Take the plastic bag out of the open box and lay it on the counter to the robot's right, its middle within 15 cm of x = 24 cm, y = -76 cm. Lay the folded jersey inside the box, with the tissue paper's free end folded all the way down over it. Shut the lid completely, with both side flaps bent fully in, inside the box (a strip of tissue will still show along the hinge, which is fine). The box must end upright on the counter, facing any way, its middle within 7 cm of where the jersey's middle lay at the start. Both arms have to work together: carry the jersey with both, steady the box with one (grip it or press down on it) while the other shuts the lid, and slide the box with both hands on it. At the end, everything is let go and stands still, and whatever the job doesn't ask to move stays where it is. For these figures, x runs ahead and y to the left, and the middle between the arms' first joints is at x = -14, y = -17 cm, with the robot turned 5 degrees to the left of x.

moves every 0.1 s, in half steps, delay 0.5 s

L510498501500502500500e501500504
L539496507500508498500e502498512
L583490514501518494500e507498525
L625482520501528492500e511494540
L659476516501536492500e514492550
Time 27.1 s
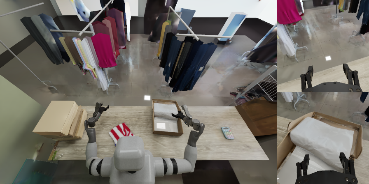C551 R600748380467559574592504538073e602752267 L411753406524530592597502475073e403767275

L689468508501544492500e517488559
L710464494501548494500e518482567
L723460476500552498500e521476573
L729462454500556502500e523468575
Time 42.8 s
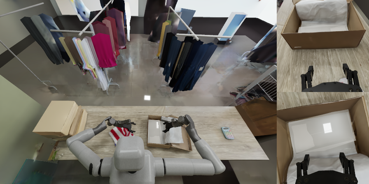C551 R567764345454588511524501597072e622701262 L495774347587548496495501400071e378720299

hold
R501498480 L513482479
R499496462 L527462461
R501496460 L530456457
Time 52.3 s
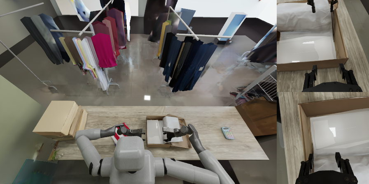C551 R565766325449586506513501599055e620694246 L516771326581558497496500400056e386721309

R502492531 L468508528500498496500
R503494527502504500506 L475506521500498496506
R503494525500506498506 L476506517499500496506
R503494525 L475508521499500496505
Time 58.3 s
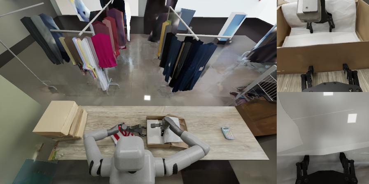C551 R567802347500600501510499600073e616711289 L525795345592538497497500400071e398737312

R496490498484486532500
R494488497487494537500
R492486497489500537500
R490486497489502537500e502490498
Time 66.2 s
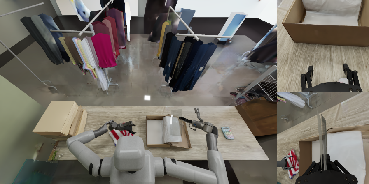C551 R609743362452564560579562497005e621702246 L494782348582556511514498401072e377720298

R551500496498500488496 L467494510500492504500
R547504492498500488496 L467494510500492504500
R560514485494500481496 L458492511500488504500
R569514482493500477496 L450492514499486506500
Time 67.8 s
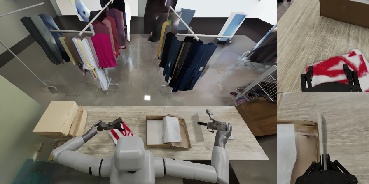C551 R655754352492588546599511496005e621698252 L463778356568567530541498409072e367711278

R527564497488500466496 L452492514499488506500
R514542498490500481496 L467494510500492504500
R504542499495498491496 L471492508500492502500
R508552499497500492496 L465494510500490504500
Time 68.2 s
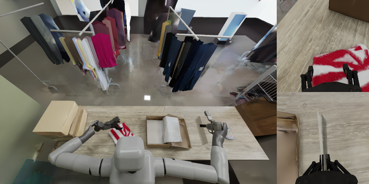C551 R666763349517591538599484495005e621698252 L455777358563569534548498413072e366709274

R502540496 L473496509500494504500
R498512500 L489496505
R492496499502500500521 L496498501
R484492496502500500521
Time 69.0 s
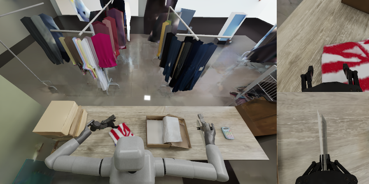C551 R669778349533589532594466497008e622699254 L445776360557572538556500417072e365707269

R468524496500500500507
R484510498
R490510499500500500506
R492512499500500500506
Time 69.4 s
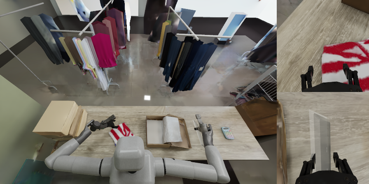C551 R662781348533589531594466497048e622698253 L444776360557572539556500417072e365707269

R488516500
R490514501
R490512501
R492510499
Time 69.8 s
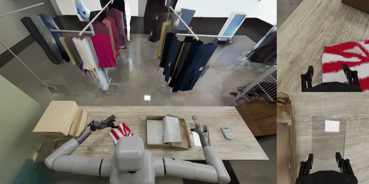C551 R657784347533589531594466497057e621698252 L444776360557572539556500417072e365707269

R492510501
R492510499
R494508501
R498504502
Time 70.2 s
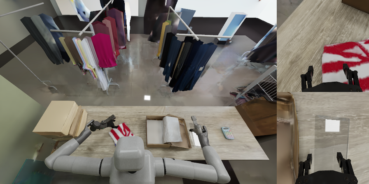C551 R655787347533589531594466497060e622698252 L444776360557572539556500417072e365707269

R500502502
hold
hold
hold
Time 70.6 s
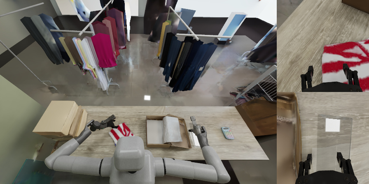C551 R654789347533589531594466497060e621698252 L444776360557572539556500417072e365707269

R478496497508500515500
R456492496514498532500
R465446494511488528500
R474404499510480517500
R477380509514480514507
R475382507512480514507
R477382505512478516507
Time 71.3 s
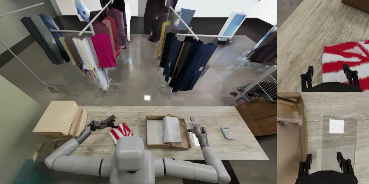C551 R648789347522591536597478497060e621697250 L444776360557572539556500417072e365707269

R477384505512478516500
R483392504512482514505
R483400504511482511500
R494442501505490507500
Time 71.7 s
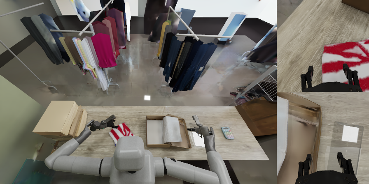C551 R641769347503590544599490512066e619694242 L444776360557572539556500417072e365707269

R504480502
hold
hold
hold
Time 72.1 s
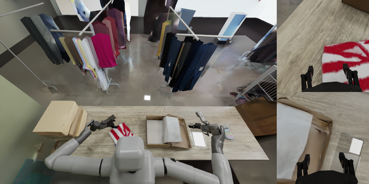C551 R636747347485586550596500528072e618692239 L444776360557572539556500417072e365707269

R493502507502498500500e502502502
R469512522502490502500e506510515
R432528544501480506500e512520534
R391538565503470510500e516528552
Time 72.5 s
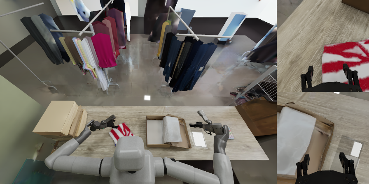C551 R636744347485585550596501528072e618692240 L444776360557572539556500417072e365707269

R355542579504460513500e517534571
R322542582506452513500e513538586
R291538578506446513500e507536602
R264528565506440513500e497532617
R244518546509434511500e486524627
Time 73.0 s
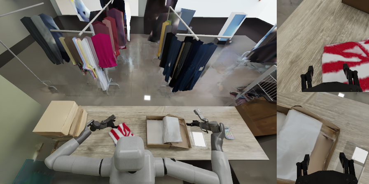C551 R624749355475584549592504540072e620695247 L444776360557572539556500417072e365707269

R233512521509430509500e473516632
R233508491509428505500e459504634
R243502460510428503500e445492632
R261502430508428501500e432482624
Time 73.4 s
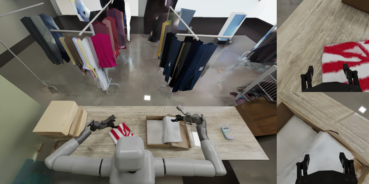C551 R583758371451578538569509571072e621701267 L444776360557572539556500417072e365707269

R286506409508430497500e423474615
R318512392509432493500e415466602
R349518384509436491500e410460588
R383524385507444491500e412458572
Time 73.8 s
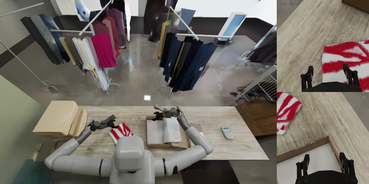C551 R529760370434574513525506597072e613703293 L444776360557572539556500417072e365707269

R413528390505450489500e416458556
R441530406505458489500e424462543
R461526425505466491500e438468530
R479520445503476492500e453476518
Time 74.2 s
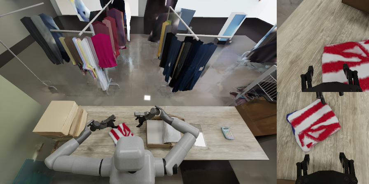C551 R490762350437576485477500597072e598698314 L444776360557572539556500417072e365707269

R488512468503486494500e472484511
R496504487502494498500e490494503
hold
hold
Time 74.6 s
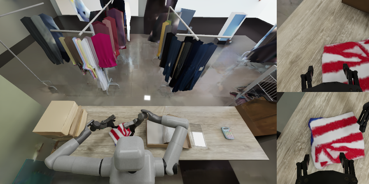C551 R477768330449581470449500586072e583691324 L444776360557572539556500417072e365707269

hold
hold
R495528493 L502522500
R490556485 L504546500
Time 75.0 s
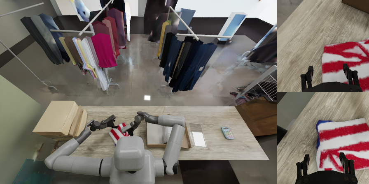C551 R475770325453582467443500582072e578689326 L444776360557572539556500417072e365707269

R489572472 L506560497
R487572472 L507562495
R487572472496502500500 L506560497
R489566476 L506556497
R494542485 L504538497
R497534492 L504532497
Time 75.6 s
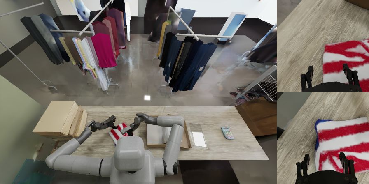C551 R473778324453582469443499582072e576693327 L444782361557572539557501417072e366708271

R497538496 L504530499
R499538494 L504530497
R499530496 L502524496
R498524498 L502520496
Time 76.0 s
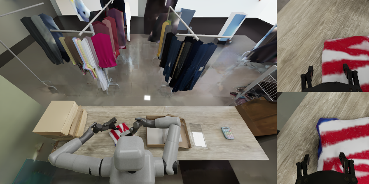C551 R471790319453582467444500583072e573700329 L445792361557572539556500417072e366711274

R498520498 L502518496
R500518498 L502518496
R500516498 L502516496
R500518496 L503518494
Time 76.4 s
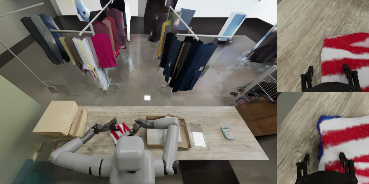C551 R471797319452582468444500583072e572703330 L445797361557572539556500417072e367712276

R502518496 L503518494
R502518496 L501518494
R504514497 L501516492
R504512497 L499516492
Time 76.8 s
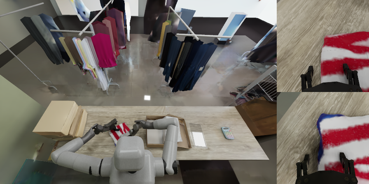C551 R470799319452581468444500583072e571705330 L445799362557572540556500417072e367713277

R504510499 L499514490
R504510499 L499514490
R506510497 L499514490
R506510497 L499514490
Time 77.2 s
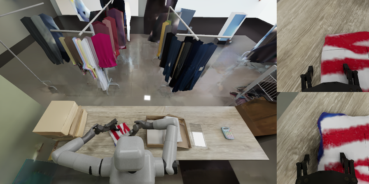C551 R470801319451581468444499583072e570706330 L446800362558571540556501417073e367713278

R506510499 L499516490
R506510499 L499516490
R506510497 L499514490
R506510497 L499514490
R506510499 L499514490
R506510499 L499514490
R506510497 L499516490
R506506497500500496464 L499508490498502502464
R506502499500500496464 L499500490498502502464
R509504493499500496460 L495502495498500502460
R508506485496498498460 L490506499498498502460
R508506487496498498460 L492508499500498502466
R508506487496498498460 L494506499500498502482
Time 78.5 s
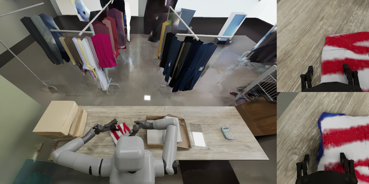C551 R469801320451581469445498583062e570706330 L446799361559571539555500417063e367713278

R507506491 L497506496498500502491
R507506491 L496504498498500502491
R505506493 L496502500500500500491
R511470495498502498490 L510464501
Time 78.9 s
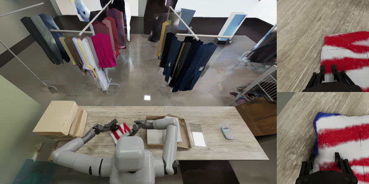C551 R469800320451582469444498583049e570706330 L446799361558571539556500417010e367713277

R516434498 L522424505500504500491
R523416509502508500490 L542408519504510500491
R529420514502512500490 L557414525504512500491
R543424511502514500490 L576422524504516500491
